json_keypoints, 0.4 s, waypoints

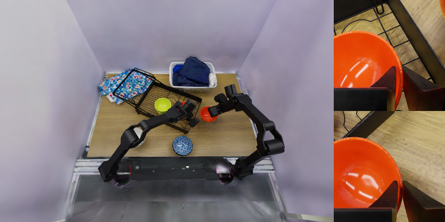R 361 -279 117, 29 25 -92, 41 -91 -12, 4. L 364 -107 82, 49 -41 -77, -74 -66 -12, 4. Camera -122 50 957, 50 -1 -87, -1 -100 1
{"right": {"points": [326.8, -309.7, 228.2, 356.7, -268.5, 118.8, 366.2, -289.8, 116.0]}, "left": {"points": [304.7, -57.0, 173.9, 354.9, -114.4, 80.5, 372.6, -98.7, 83.4]}}

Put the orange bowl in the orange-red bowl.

{"right": {"points": [328.0, -307.0, 232.3, 358.1, -267.3, 122.6, 366.4, -285.4, 120.2]}, "left": {"points": [304.7, -57.0, 173.9, 347.5, -121.0, 79.3, 379.9, -92.2, 84.6]}}
